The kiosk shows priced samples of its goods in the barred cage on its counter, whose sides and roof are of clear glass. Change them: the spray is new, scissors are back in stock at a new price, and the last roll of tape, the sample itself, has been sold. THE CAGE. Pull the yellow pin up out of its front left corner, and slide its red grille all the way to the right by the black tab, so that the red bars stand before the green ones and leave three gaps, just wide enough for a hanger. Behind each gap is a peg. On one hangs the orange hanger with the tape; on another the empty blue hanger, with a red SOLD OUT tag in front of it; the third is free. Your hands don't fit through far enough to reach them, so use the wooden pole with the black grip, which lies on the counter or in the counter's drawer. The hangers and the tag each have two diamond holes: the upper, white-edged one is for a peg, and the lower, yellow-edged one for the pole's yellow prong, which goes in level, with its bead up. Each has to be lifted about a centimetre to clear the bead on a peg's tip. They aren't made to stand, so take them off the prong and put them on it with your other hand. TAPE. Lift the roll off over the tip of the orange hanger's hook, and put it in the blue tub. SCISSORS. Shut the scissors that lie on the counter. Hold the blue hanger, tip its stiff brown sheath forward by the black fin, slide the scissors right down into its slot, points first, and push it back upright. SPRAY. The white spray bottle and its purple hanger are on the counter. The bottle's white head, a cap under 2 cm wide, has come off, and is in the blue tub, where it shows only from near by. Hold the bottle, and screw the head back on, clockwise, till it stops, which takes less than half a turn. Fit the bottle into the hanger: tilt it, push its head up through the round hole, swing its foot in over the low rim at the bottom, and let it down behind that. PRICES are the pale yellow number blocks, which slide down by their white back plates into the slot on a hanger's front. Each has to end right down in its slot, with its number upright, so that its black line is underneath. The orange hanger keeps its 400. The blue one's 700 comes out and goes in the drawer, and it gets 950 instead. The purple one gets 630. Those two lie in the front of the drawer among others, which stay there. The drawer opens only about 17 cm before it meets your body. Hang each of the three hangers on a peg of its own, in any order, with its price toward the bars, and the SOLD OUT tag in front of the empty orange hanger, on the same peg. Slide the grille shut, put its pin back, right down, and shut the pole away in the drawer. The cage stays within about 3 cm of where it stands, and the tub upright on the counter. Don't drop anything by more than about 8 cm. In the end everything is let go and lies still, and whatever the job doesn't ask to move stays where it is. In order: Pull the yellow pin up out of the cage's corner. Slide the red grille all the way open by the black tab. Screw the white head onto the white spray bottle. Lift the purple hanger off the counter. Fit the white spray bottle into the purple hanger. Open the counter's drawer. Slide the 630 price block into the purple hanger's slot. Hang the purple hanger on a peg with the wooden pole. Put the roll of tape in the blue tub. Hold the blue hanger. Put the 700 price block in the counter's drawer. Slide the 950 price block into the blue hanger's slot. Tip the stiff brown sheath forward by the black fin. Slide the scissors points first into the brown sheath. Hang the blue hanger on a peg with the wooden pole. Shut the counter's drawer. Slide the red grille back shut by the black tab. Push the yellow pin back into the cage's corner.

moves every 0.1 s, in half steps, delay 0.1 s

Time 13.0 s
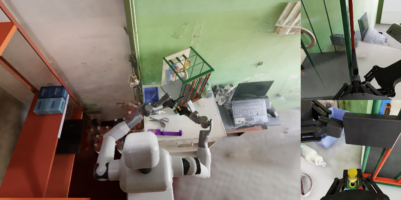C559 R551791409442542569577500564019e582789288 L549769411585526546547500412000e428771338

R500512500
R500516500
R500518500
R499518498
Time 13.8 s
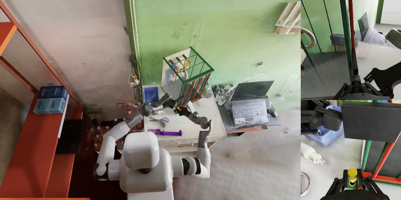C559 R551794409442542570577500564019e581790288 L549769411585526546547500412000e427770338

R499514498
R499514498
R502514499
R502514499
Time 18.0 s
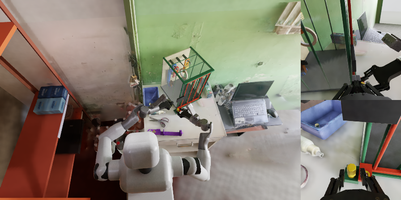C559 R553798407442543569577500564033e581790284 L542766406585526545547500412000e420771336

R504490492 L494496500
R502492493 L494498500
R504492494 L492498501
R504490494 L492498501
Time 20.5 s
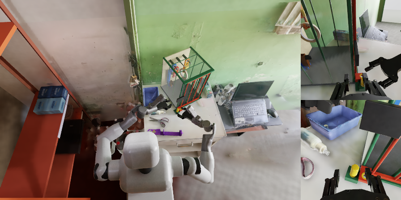C559 R553791402436537568566480573053e586786281 L537767407583529547550499413029e417771335

R485490494523478482500e532478502 L487508506495494504500
R485494494523478480500 L482512508493492504500
R485494492523478480500 L482512508493492504500
R485490494525476481500 L481512506491492505500
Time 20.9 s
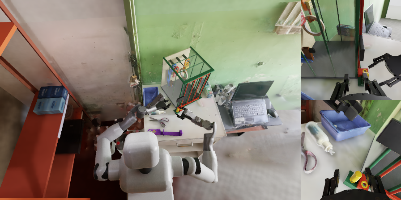C559 R549789400430535563549459577053e591783281 L533770408580534550554497416029e417772335

R484488497525476481500 L481512506491492505500
R484490497523478480500e530476515 L484508508493494504500
R484490497523478480500e532472514 L484510508493494504500
R486494496523476480500 L482510508494492506500
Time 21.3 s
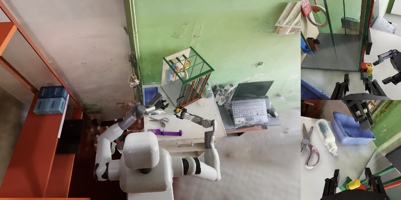C559 R546787399425534557531441575053e595780284 L530772409576540552558494419029e418772334

R484494497523476482500 L482512508494490506500
R483494499523476482500 L481512506493490504500
R483494499523476480500e521478525 L483510506491492505500
R485494499523478480500e523474524 L483510506491492505500e496488508
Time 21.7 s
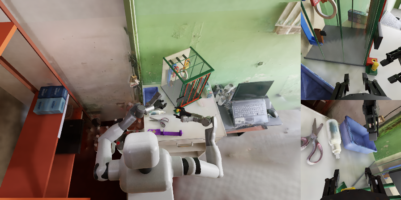C559 R543786398421535549509426567053e598777288 L526775411570546554564493423029e419773334

R485496499525476479500 L484508508493492504500e492486509
R483498499523476482500 L479512511494490508500
R484496501523476482500 L482512508494492508500
R484498501521478482500 L485508507493492504500
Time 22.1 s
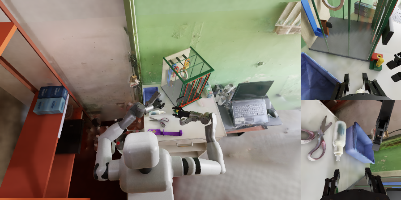C559 R539785397418540540484415551053e601774293 L521778413564552556569492428029e419772335

R491498503513486487500e511484520 L489506506495494504500e489484510
R490500501511486490500e510484518 L491506505497494503500e483478512
R490502501514484487500 L484508510497494505500
R488500502514484487500 L487508504495496504500
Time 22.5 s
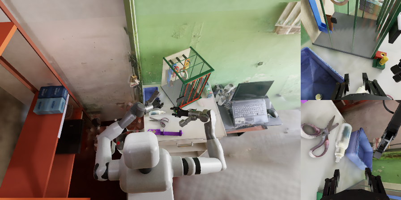C559 R536786397417544535470413539053e602772298 L519779413560556557573490432029e418770337

R490498501513486489500 L489506506496494506500
R490500501513486489500 L492504507497494503500e489478512
R491500503511486490500 L495504504496496501500e482472515
R491498503510488492500 L484506510500494506500
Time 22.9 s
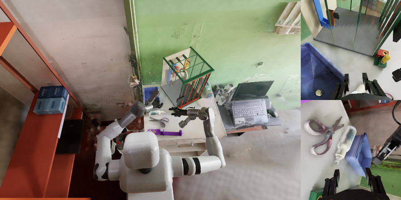C559 R535786397417547531461413529053e601771301 L518780414558559557575489435029e418768337

R492500503510490492500 L491504505499496504500
R492500503510490492500e504490511 L494504502497498503500
R491500503510490492500e506488513 L494504502497496503500e489478510
R494502502510490492500 L493502504497496503500e486472513
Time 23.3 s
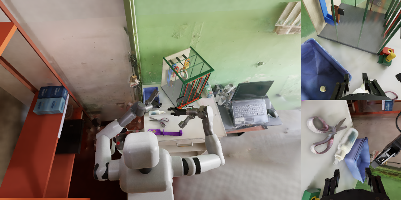C559 R533786397418550528453414518053e601771304 L516781414555561557577489438029e417766339

R492500501508490493500 L489504506499496504500
R492500503508490493500 L490504508499496503500
R492500503510488492500 L493506504497496503500
R492502503510488492500 L491506505497496503500e492480509
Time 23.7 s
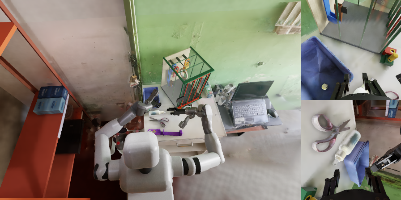C559 R532787397419553524447415508053e601770307 L514783415551564558579490440029e415763340

R491502503510490492500e505486515 L495502504497496503500e491476511
R492500503508490493500e508484512 L487504506499496504500
R498500501503494495500 L495502504
hold
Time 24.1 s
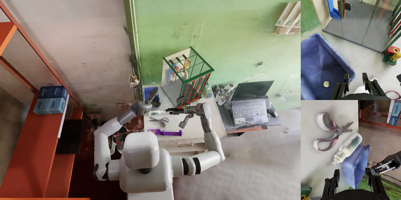C559 R530787397420555522443418500053e601768309 L513783416549565558581490442029e415761341

hold
hold
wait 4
R494504500510490492500 L494506502497496503500
R487506500520478483500 L487510504494492506500
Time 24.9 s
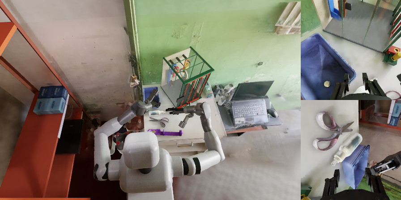C559 R531788398421558522441420497053e602765311 L512784416548566558582491443029e415760342

R479502501521472482500 L487510506492490507500
R489508499520472478500 L486506509493490504500e504480511
R485508501521472480500 L486508509493492504500e499476511
R485506501521472480500 L480510511494492506500
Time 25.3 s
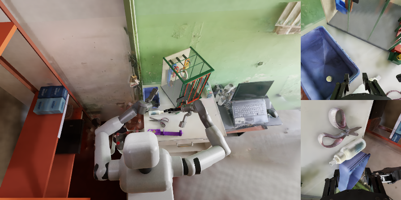C559 R526789398425564516434430472053e606755316 L509786417541571557585491449029e417759343

R484504501521472480500 L484512508492490507500
R484502501521472482500 L487510506492492507500
R484502501520472483500 L490510508493492504500e506478511
R481502500520470483500 L486510509493490504500e504474511
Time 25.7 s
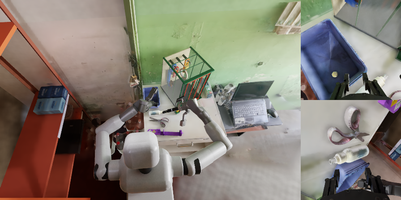C559 R524791399432572512433446450053e606748322 L507788418535576554589491455029e418756344

R479502501520470485500 L482512510492492507500
R479502501520472485500 L486512509492492507500
R482504502520472485500e496456525 L490512508492492507500
R482502502520470485500e496450525 L490512508492492507500e508474512
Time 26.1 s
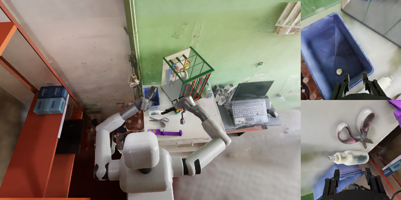C559 R520792399438578510440462429053e604743327 L504791420528581552592493461029e420752346

R491504503521470480500 L488512508493492504500e504468511
R486500503521470482500 L485510511494492506500
R481502500520470485500 L486514509492492507500
R484502501520472485500 L490514508492492507500
